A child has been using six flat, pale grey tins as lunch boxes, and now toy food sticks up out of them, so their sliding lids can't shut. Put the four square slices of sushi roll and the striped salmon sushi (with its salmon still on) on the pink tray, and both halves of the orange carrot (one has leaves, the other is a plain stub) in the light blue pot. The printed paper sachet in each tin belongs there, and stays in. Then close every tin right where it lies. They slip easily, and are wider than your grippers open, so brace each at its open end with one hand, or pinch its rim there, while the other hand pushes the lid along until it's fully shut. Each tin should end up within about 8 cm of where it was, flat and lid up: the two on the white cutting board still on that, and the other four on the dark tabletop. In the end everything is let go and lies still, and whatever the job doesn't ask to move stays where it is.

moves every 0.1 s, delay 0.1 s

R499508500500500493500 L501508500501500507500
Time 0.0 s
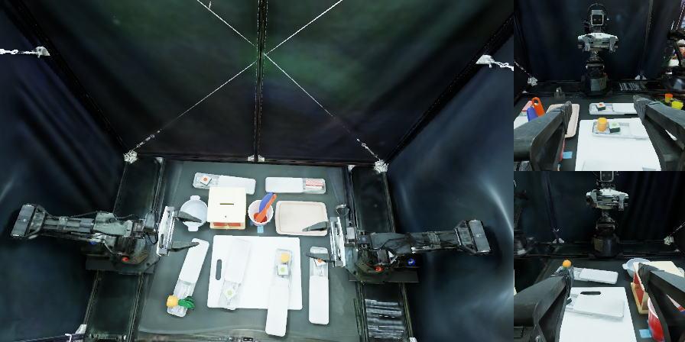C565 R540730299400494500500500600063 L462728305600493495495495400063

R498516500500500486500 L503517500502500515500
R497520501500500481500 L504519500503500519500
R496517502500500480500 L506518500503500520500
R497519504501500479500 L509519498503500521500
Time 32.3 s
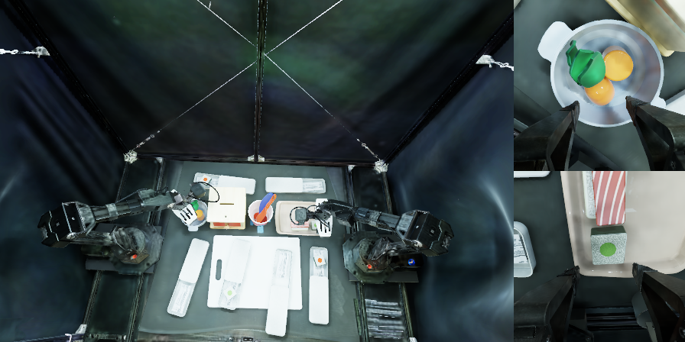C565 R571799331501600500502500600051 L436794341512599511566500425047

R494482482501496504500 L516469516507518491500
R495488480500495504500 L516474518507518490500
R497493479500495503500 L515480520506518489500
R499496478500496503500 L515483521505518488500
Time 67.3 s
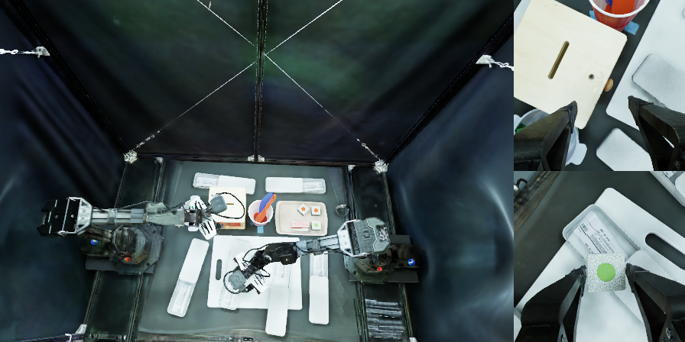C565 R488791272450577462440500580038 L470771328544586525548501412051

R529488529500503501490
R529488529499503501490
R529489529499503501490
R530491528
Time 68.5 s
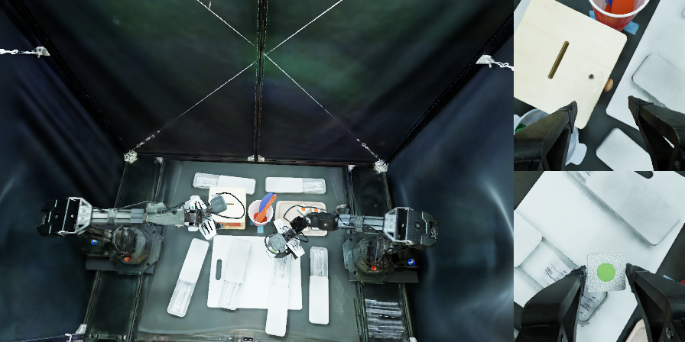C565 R520783302445576466445498584038 L470771328544586525548501412051

R527498532499502500490
R526499532499502499490
R525500532
R522504534499502499490
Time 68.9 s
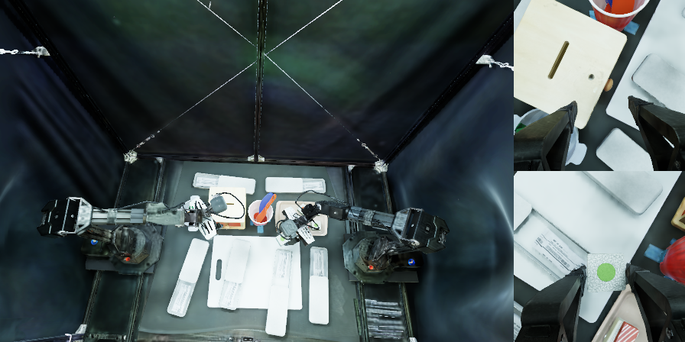C565 R531782315444576467448498585038 L470771328544586525548501412051

R520508536
R518510537499502499490
R514515536
R508517537499502499490
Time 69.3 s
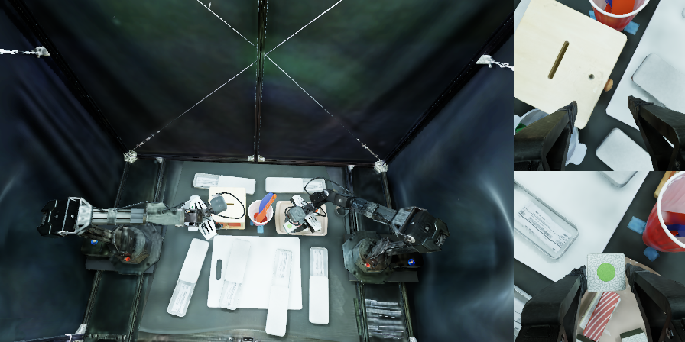C565 R538784327444577469449498586038 L470771328544586525548501412051

R505518538
R502520537499502500490
R500523536
R498522533498502500490
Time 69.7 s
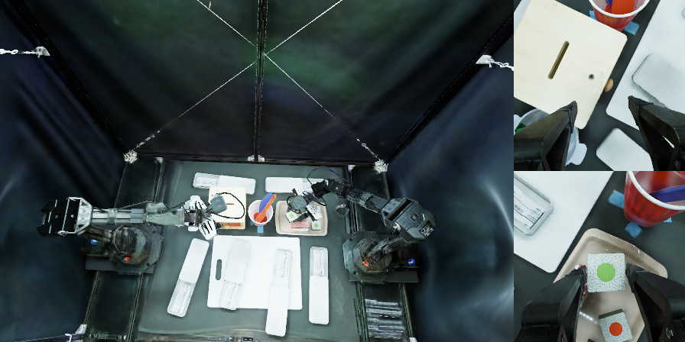C565 R540790338444577470450498587038 L470771328544586525548501412051

R497515522
R497515515
R497517511
R497518511
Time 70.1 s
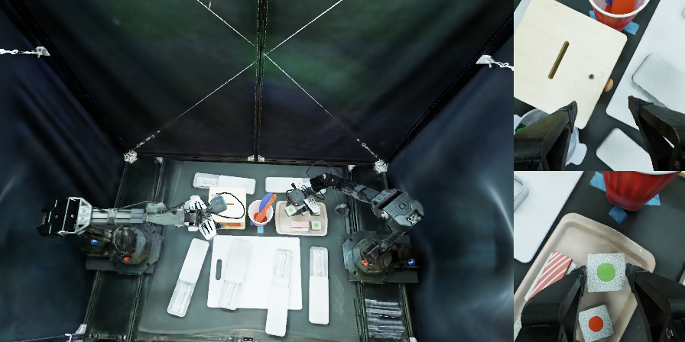C565 R540797345444577469451500587038 L470771328544586525548501412051

R498515510
R498510508
R498509505
R498508505
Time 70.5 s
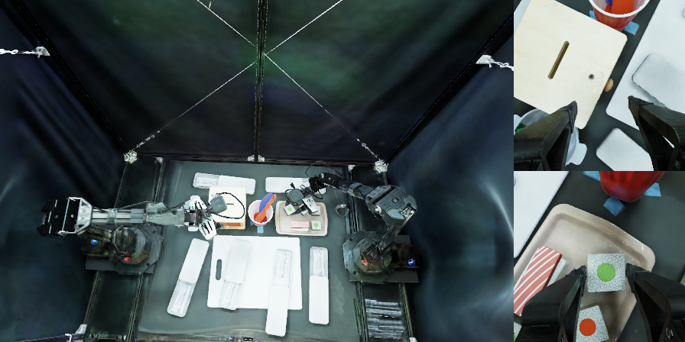C565 R539801347444577469451500587038 L470771328544586525548501412051

R499510503
R499510503
R500511502
R499509502
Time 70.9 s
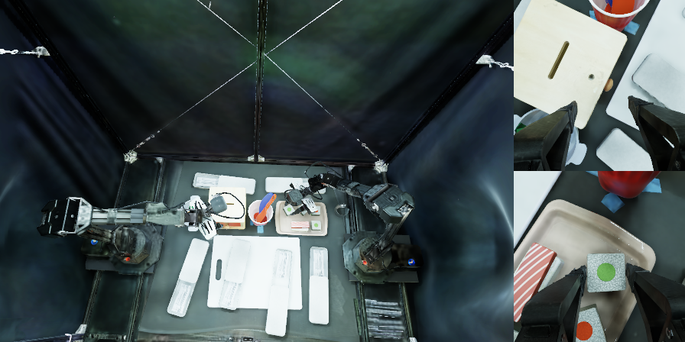C565 R539804348444577470451499587038 L470771328544586525548501412051

R500506501
R500503501
R500502500
R500503500
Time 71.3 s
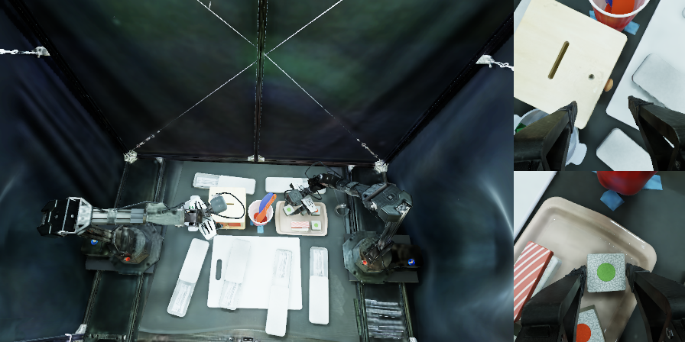C565 R539805348444577470452499587038 L470771328544586525548501412051

R500502500
hold
hold
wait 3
R500500501500501500516
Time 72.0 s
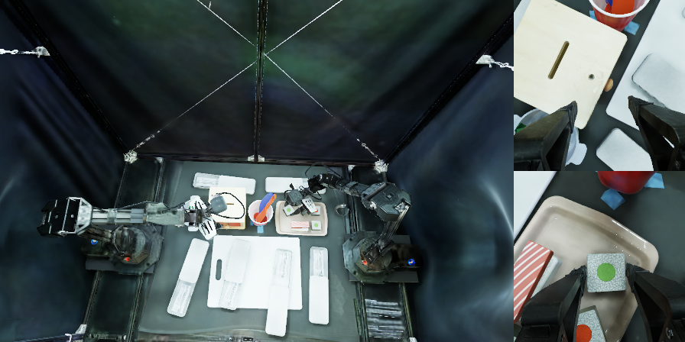C565 R539805348444577469452500588038 L470771328544586525548501412051

R500500501500501500516
R500500500500500500511
hold
hold
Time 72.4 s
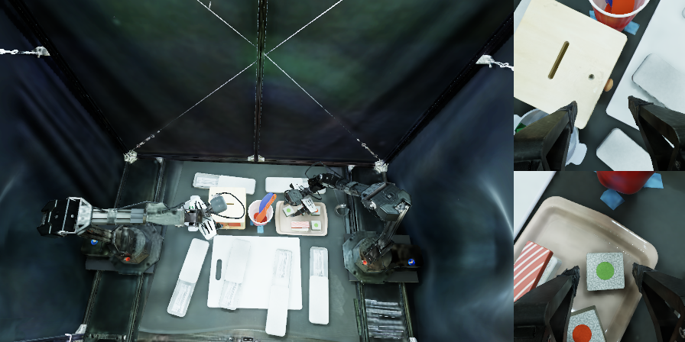C565 R539805348443576469452500588052 L470771328544586525548501412051

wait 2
R500488500
R500476501
R500470500
R500470502
R499481501
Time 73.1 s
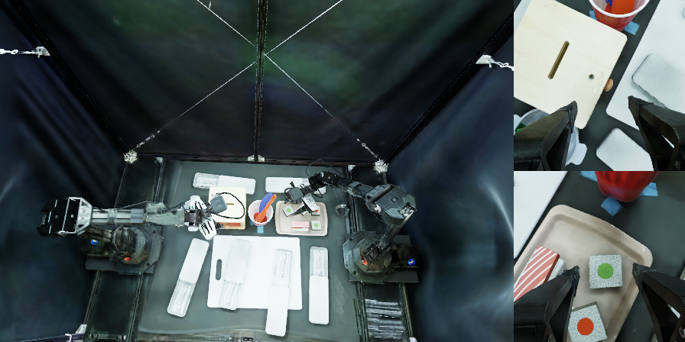C565 R539798348444577468452501588052 L470771328544586525548501412051

R499489501
R499494501
R499495501
R499495501
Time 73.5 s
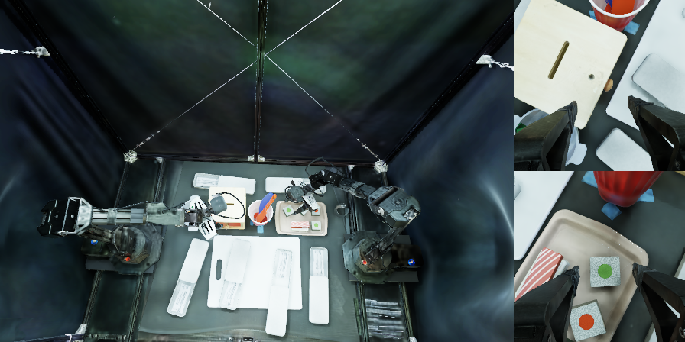C565 R539796348444577468452501588052 L470771328544586525548501412051

R499495501
R499497501
R499498501
hold
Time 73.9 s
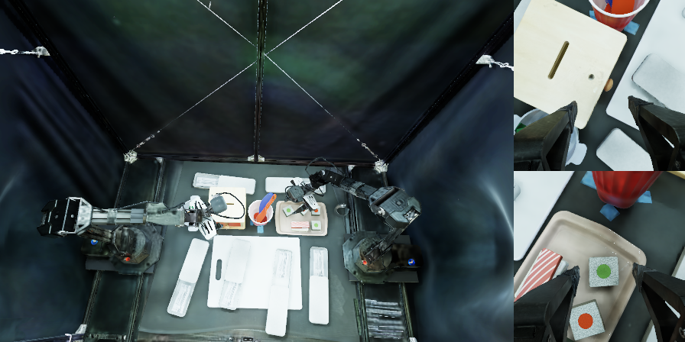C565 R539796348444577469452500588052 L470771328544586525548501412051

hold
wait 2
R499499503500500500460 L495498507499501500460
R498497508500500500460 L490497512499501501460
R497496513500500500462 L482499522499502501461
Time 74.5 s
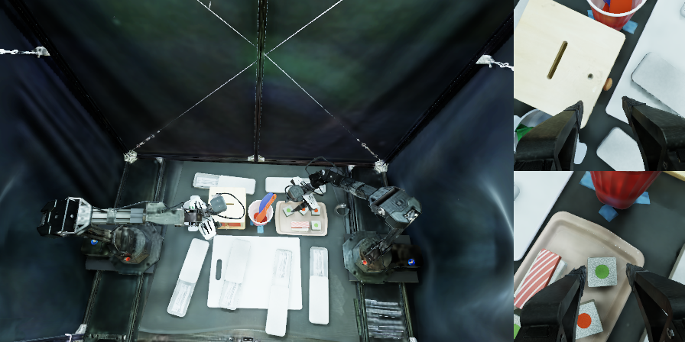C565 R538794350443576469452499588019 L469770329544586524546501411020

R497497516499500500481 L476502528499502501480
R496499518 L473505532499502501500
R494500518 L473506533498502501500
R493500517 L474506532498502501500
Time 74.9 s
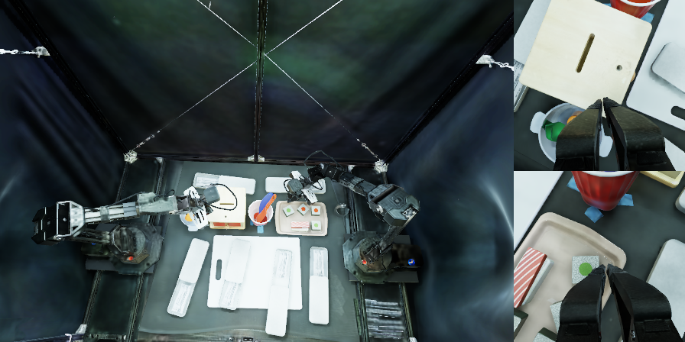C565 R537792355443576470452499588000 L462771338544587521541501409000

R490501516 L474510532498502501500
R488502515 L475514531498502501500
R487503515 L475516532497502501500
R491503510 L483513523
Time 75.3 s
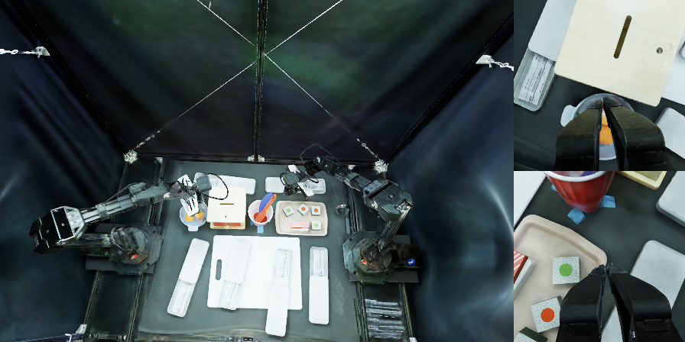C565 R533791362443576470452499588000 L453774351543588518535502406000

R488504509 L483513522497500501500
R483504509 L482516524498503502500
R480504509500500500500 L478519530497503502500
R484505504 L483515523497500501500
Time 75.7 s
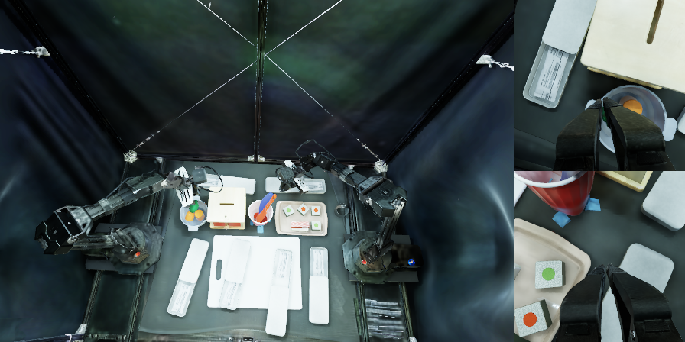C565 R529791366442576470453499588000 L448778359543589515531502405000

R484506505 L485515522497500500500
R480506506 L485516526498502500500
R477506508 L482518533498503501500
R483505505 L487511525
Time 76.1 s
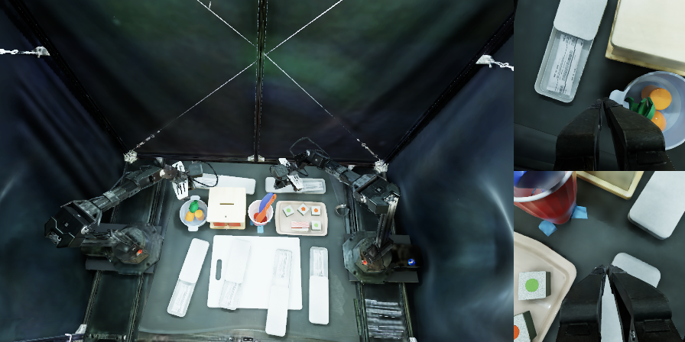C565 R524791369442576471453499589000 L442784367541590512527500404000

R483505505 L488512525499501500500
R481506506 L487515527499503500500
R479506507 L484516532499502500500
R483506503 L487512525
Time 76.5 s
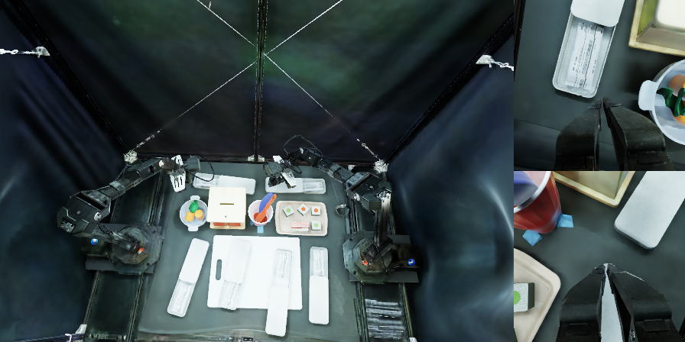C565 R517792373442576471454499589000 L436791377540591509522500402000

R487508502500499499500 L491512519500500500500
R489510502 L494512516
R490511501 L494512515500501499500
R491509501 L495510513
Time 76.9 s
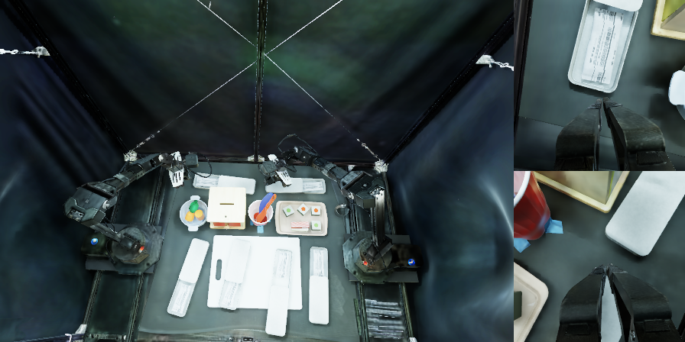C565 R513794374443577470453499588000 L433796382539592507520499402000

R492508500 L496507512
R493507499 L497505510500500500500
R494507499 L497504510
R494506500 L497504509
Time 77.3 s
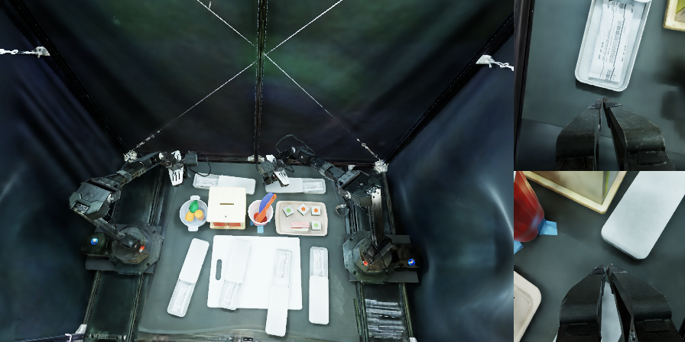C565 R512796375443577470453499588000 L432799385539592506519499402000

R494506500 L496505509
R494505499 L497504508
R495504499 L498501507
R496503499 L499499505
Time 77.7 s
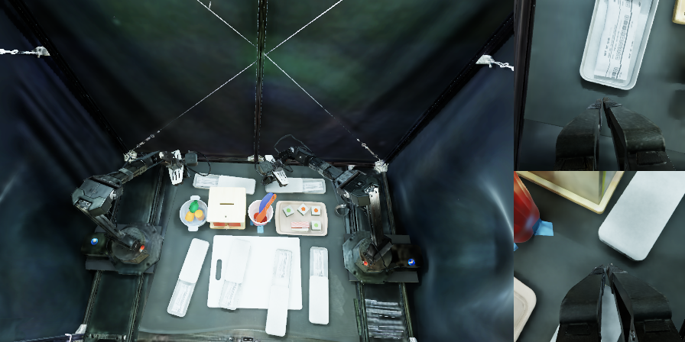C565 R511797375443577470453499588000 L431801386539592506519499402000

R497502498 L500498504
R497502498 L500498504
R497502497 L499498504
R497502498 L499498504
R498502498 L499498503
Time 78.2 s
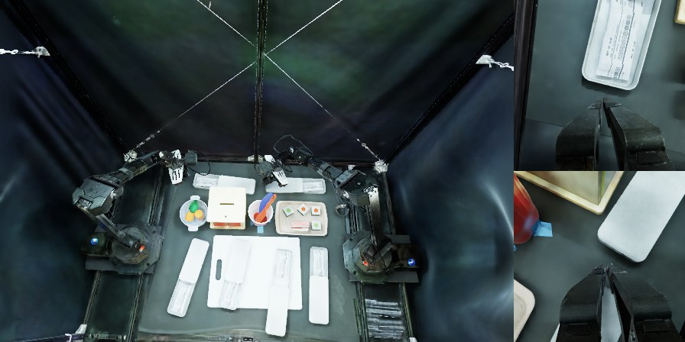C565 R510798375443577470453499588000 L431800387539592507519499402000

L500498502
hold
hold
hold
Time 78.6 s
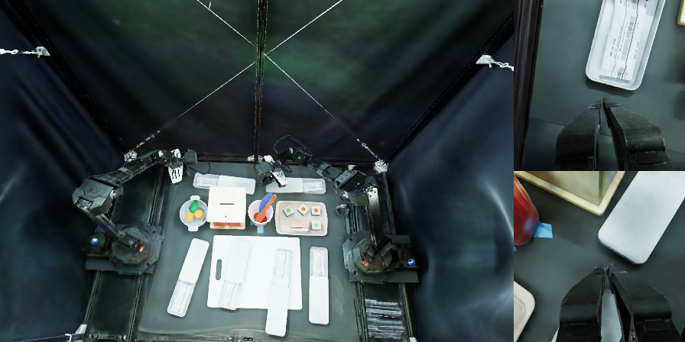C565 R510798375443577470453499588000 L431800387540592507520499402000

hold
R497508500 L503508499
R494517500 L504515499
R495523500 L504521498
R496525500 L504524496
R498522501 L503524494
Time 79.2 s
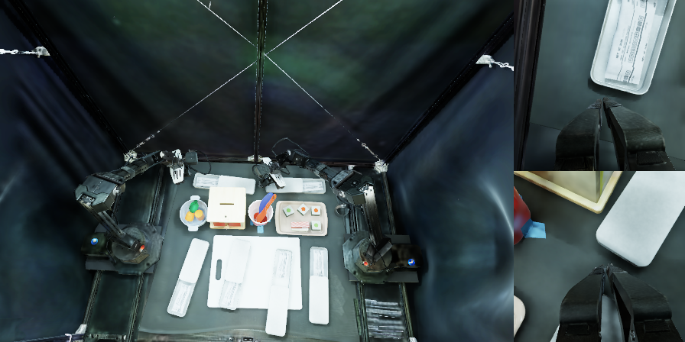C565 R508804375443577470453500588000 L432804389540591509520500402000

R500520501 L502522493
R498511501 L501514492
R496505500500500501500 L501508492
R489499502501500503500 L501503492
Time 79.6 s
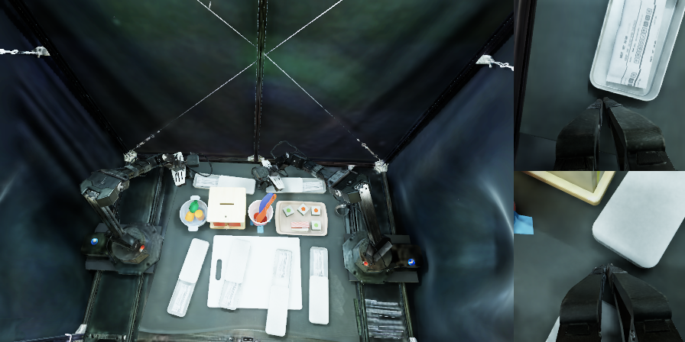C565 R507809375443576470453500588000 L432809389540591509521500402000

R484498503502500505500 L501502493
R475497503503499508500 L501501493
R467495503503499510500 L501501492
R463494504504499511500 L501501493
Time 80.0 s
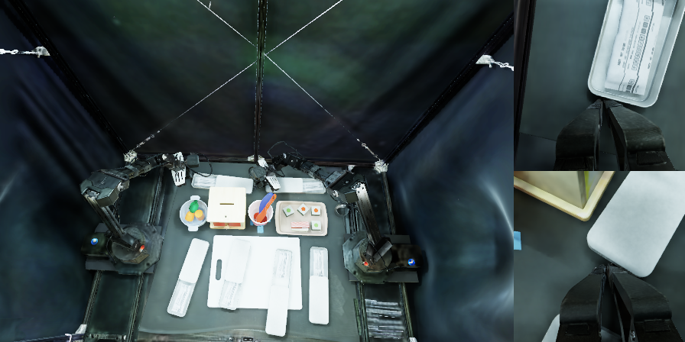C565 R501809376438573471453495588000 L432809389540591509520500402000

R461494504504499511500 L501500494
R460494504504499511500 L502500493
R463495503503499511500 L501501494
R474495503502499508500 L501500494
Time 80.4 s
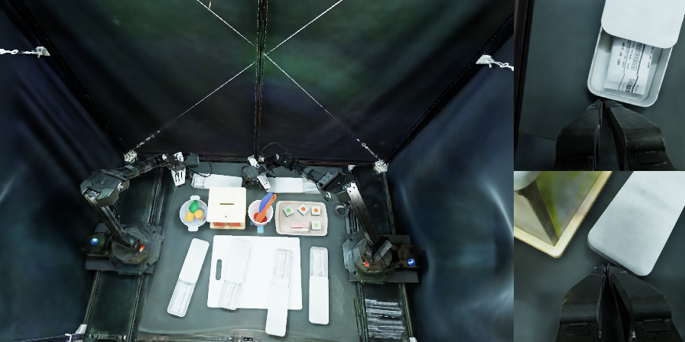C565 R488809378430566474453485587000 L432809389540591508520500402000

R478495502502499507500 L502500495
R480494503502499506500 L502499496
R480494502502499506500 L502500497
R482494501502499506500
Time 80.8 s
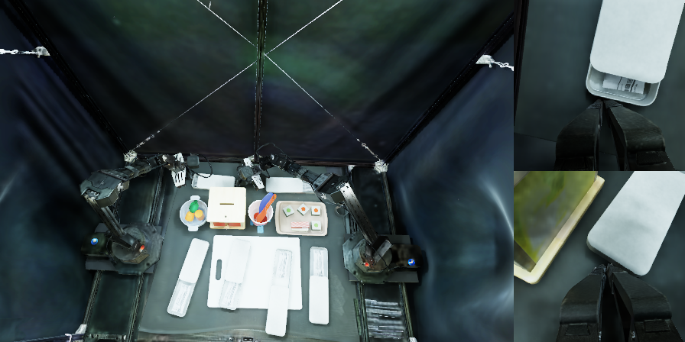C565 R481808379425561474454480587000 L432809388540592507520499402000

R486494501502499505500
R489494501502499504500
R490494502502500503500
R489494501502500503500
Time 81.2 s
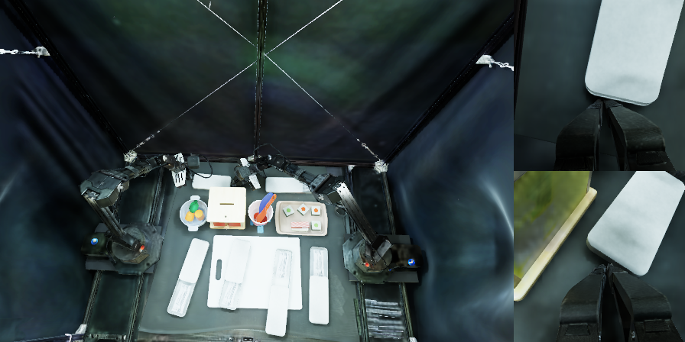C565 R477808380423558474454477586000 L432809387540592507519499402000

R488494500502499503500
R488493499501499504500
R490493498501499503500 L503500498
R492493496 L505499498
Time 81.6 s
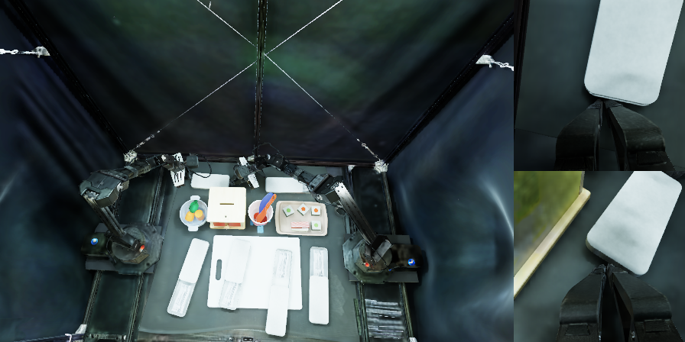C565 R475808381422557475455476586000 L431810388539592508520500402000

R492493496 L506499498
R492492495 L506499498
R492493495 L506499498
R493493495 L506499498
R493493495 L506500497
R493494495 L507499498
R493492495 L507499498
R493494495 L507499498
R503493497 L497496499
R511490500 L489492501
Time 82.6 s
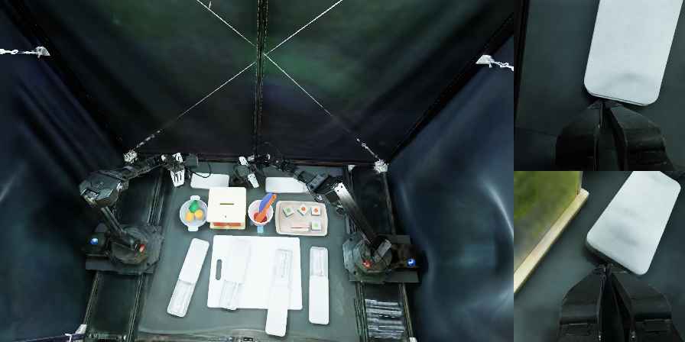C565 R475808381421556475455475586000 L431809388539592508520500402000

R512474499 L490480501
R510457501 L492469503
R520457500500501500500 L504465501
R533467497499503499500 L515464501501499500500
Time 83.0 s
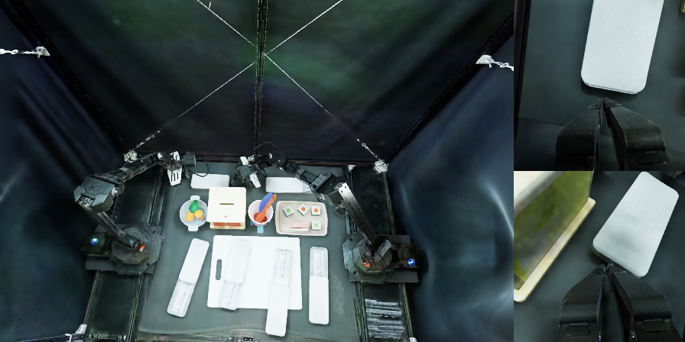C565 R478803379422556473454476585000 L429803386540592506520498402000

R537479496498503498500 L520469499501499501500
R539486496498503498500 L523474498
R541492494498503498500 L524477498501499501500
R543495492498504498500 L525478499501498501500
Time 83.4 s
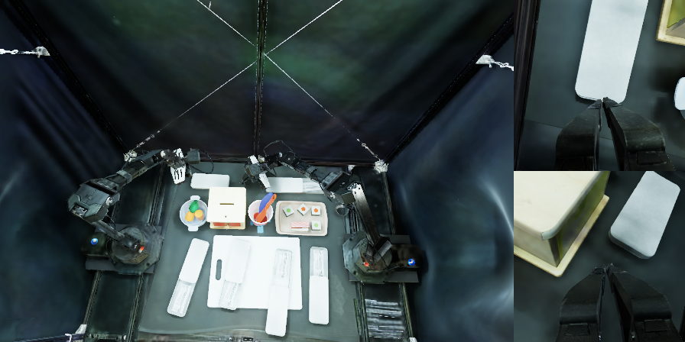C565 R491799376423558473455481587000 L437792383538592506522497403000

R531494496498503498500 L517484502
R531494496498503498500 L518486502
R537494495498504497500 L521485502501498500500
R543495493498505497500 L528482501
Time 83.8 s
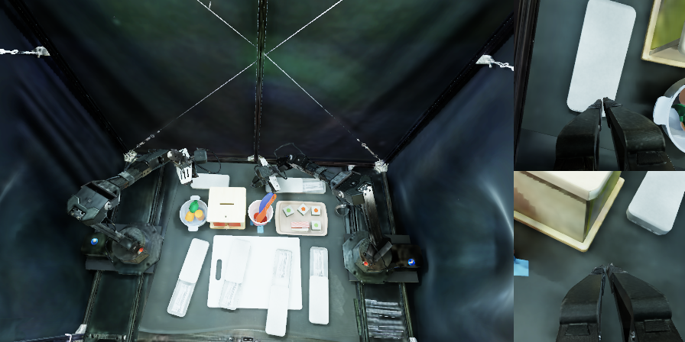C565 R502799373424560474457486589000 L444788381537593506524496403000

R532495497499504498500 L521486502501500500500
R533495498499505497500 L520489503501499501500
R538495496498505496500 L523491504500498501500
R544494496498506496500 L529492502
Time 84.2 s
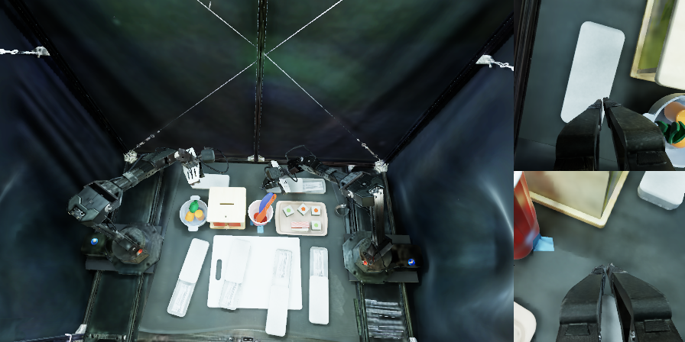C565 R513799371425562476462489592000 L452783379536593506526496404000

R534496499498505497500 L522496502
R534494500498506496500 L522495505500499501500
R537493498498507495500 L525494506
R544490499498509494500 L531493505500498501500
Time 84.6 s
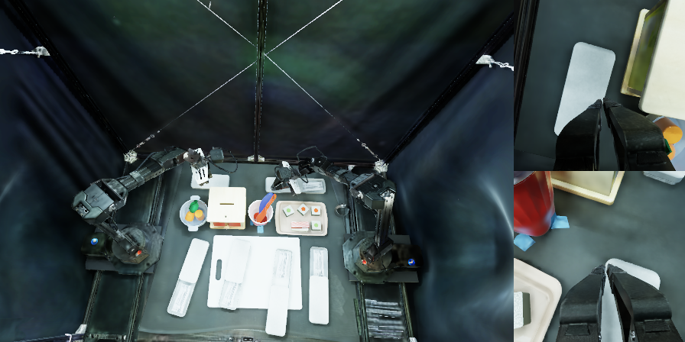C565 R524797370427565479468494594000 L460782378535593505528495404000

R534494500498507495500 L523494505
R534493501498508495500 L523496506500500500500
R537492500497509494500 L526497508499499500500
R544490502497511492500 L532497508499498500500
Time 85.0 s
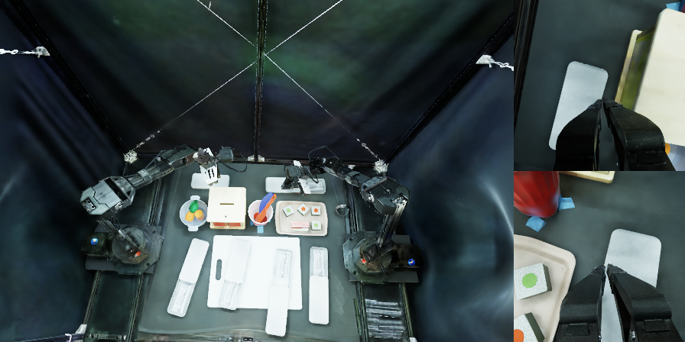C565 R534795371428568484476497597000 L468780377535594504528494404000

R533492503498508495500 L524497506
R532493502497508494500 L523499507500499500500
R536492501496509493500 L527499509500499500500
R542490503496511492500 L531501509499499501500
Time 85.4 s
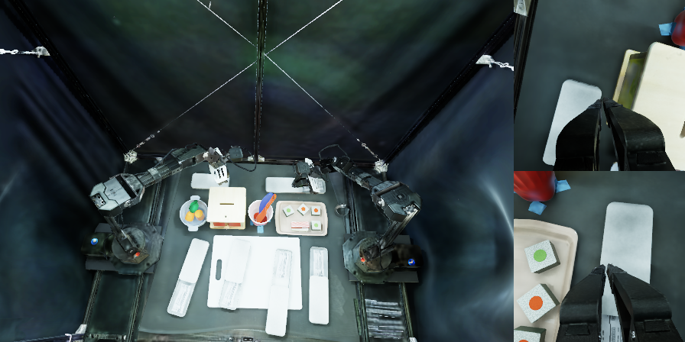C565 R545791372432572490487502599000 L477780377534594503530492405000

R545491506496512492500 L534502508498499501500
R546492505494513491500 L535503509498498500500
R541494504494512492500 L530504510498498500500
R542498504494511492500 L530505510498497499500
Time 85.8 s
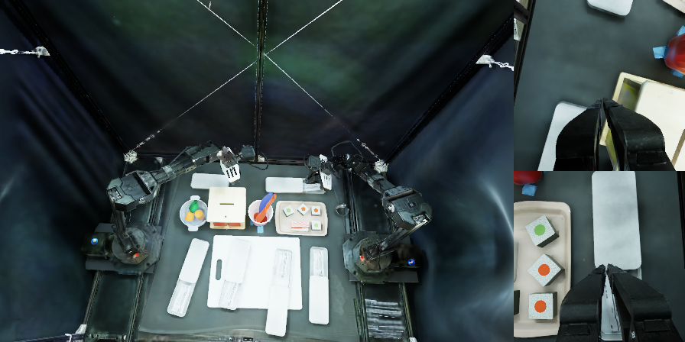C565 R559787375437578496503508600000 L488782377533595500532489406000

R543503504493512491500 L531508510497497499500
R538505503493511492500 L528508509497497499500
R538510504493510492500 L527510510496496499500
R537514504492510492500 L527513510496496498500
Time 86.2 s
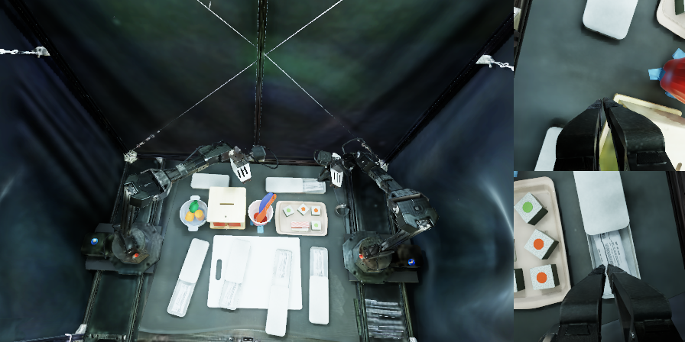C565 R573788377445584498519515597000 L498786378532595495536483408000

R536516505492510492500 L525514510496496498500
R524513503494506495500 L517506508498497498500
R517514502496504497500 L512507508499498498500
R514516502496503497500 L510509509499498498500
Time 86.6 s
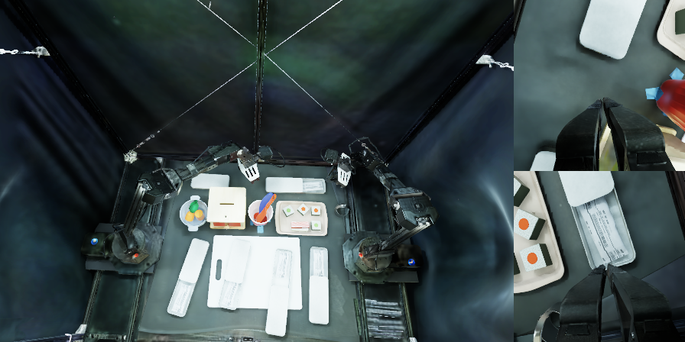C565 R581791378450586497529520594000 L504791379533594491539478410000

R514517502496504497500 L510510509499497498500
R514516502496504497500 L509508509499498498500
R512514501497503498500 L508506509
R510511501497502498500 L507504509500498498500
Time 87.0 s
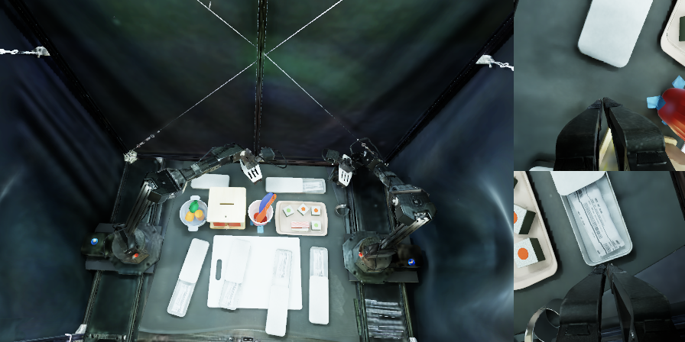C565 R584796379452588495533523592000 L507796379533594489540475412000

R510511500497502498500 L507503508
R510511500497502498500 L506502509
R510511500497502498500 L506502509501498498500
R509510500498502499500 L506501508
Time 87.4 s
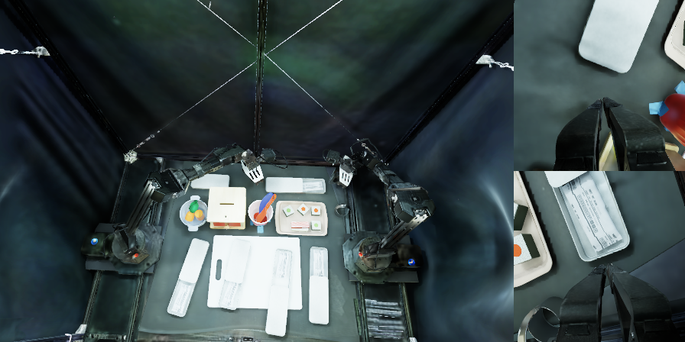C565 R586798379453588494534524591000 L508798379533594488541474413000

R507506501 L505498508
R505505500 L504496508
R504504499 L504495508
R504504499 L503495508
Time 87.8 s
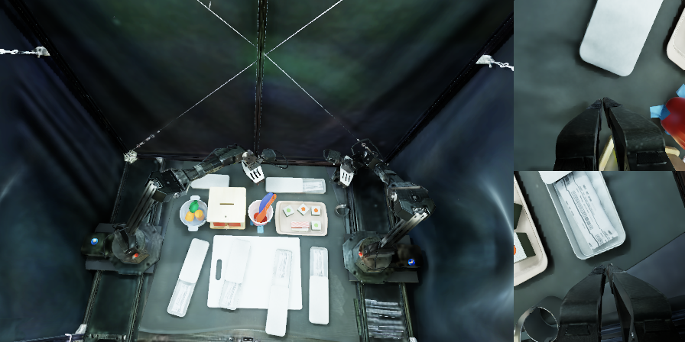C565 R587799380453588495536525590000 L509799379534593488542474413000

R504503499 L502497505
R504504498 L501498505
R502503498 L500500503
R502503498 L499499502
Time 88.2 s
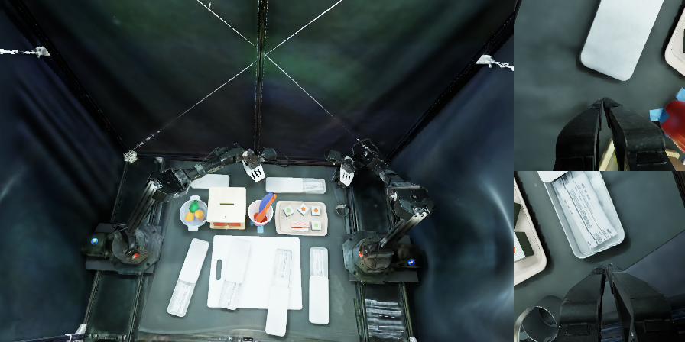C565 R588799380453588494536525590000 L510799380535593489542474413000

R501502498
R501501498
R501501498
R501501498
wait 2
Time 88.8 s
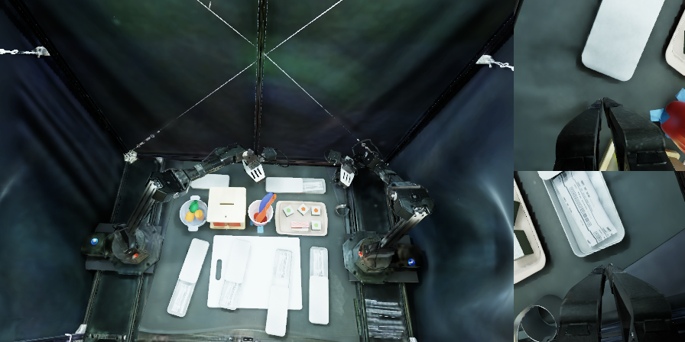C565 R588800380453588494536525590000 L510799380535593489542474413000

hold
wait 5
R498507500 L501510499
R495514499 L503518499
R495519499 L502527498
